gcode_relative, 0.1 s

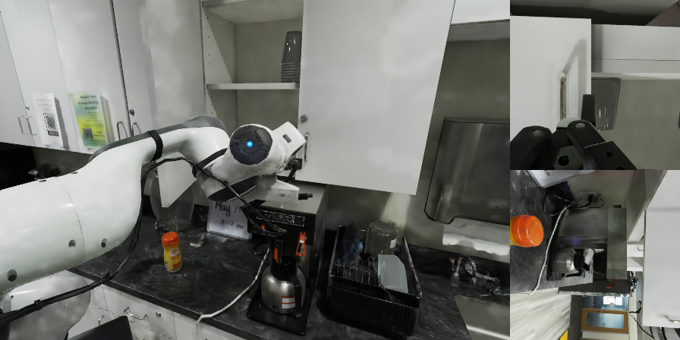R 632 -82 569, 72 59 -37, -63 78 2, 56. Camera 154 -624 778, 56 78 -30, 81 -58 0

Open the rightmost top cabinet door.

G91 G1 X13.9 Y-1.7 Z-1.6 A0.6 B-1.0 C-0.1 S55.8
